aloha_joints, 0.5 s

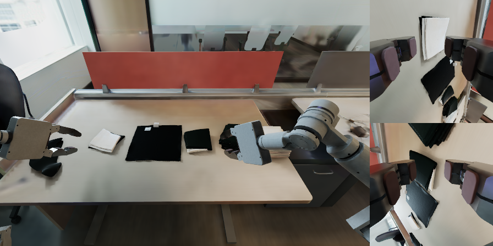R joints 149 -69 40 96 -147 80 124, 686 -199 149, 68 22 -70, -67 -21 -71, 65. L joints -112 -67 79 -108 -39 91 -75, 703 560 149, 66 -25 -71, 67 -23 71, 66. Torso joints 260. Base. Camera 56 2 766, 79 0 -61, 0 -100 0
[-1.955, -1.177, 1.373, -1.891, -0.685, 1.580, -1.308, 0.65, 2.607, -1.208, 0.691, 1.672, -2.561, 1.402, 2.163, 0.64, 0.260, 0.000, 0.000, 0.000]

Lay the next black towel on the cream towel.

done
